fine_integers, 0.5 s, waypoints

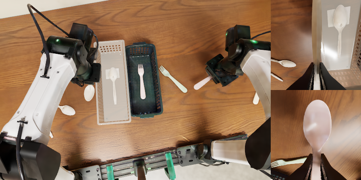R 279 -340 93, 2 0 -100, -93 -38 -1, 14. L 347 118 128, -1 0 -100, -25 -97 0, 9. Camera 148 -6 753, 20 -5 -98, -20 -98 1
27851,-34044,9274,-25999,17454,-184,1356,34687,11793,12791,-31141,3894,130,901

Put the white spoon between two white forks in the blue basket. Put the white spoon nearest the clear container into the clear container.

27886,-28504,10032,-28116,13946,77,0,33750,6009,8794,-31277,1731,352,0
